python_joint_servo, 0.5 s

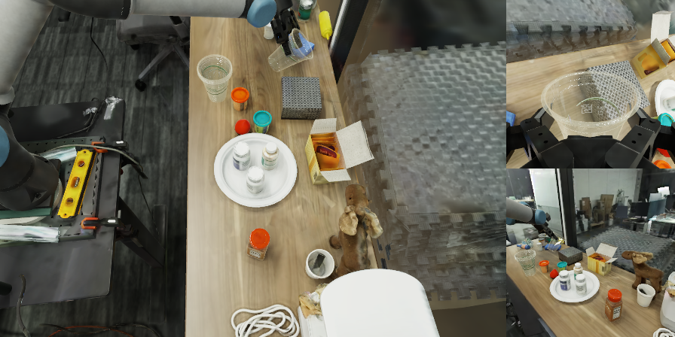R joints -153 -41 65 -118 -135 45, 725 320 111, 37 -61 -70, -44 -78 44, 85. Camera 535 -404 827, 6 44 -89, 100 -7 3
arm.servo_j([-2.674, -0.719, 1.134, -2.064, -2.357, 0.792])
arm.gripper.move(0.085)

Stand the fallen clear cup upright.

arm.servo_j([-2.576, -0.741, 1.297, -2.015, -2.608, 1.468])
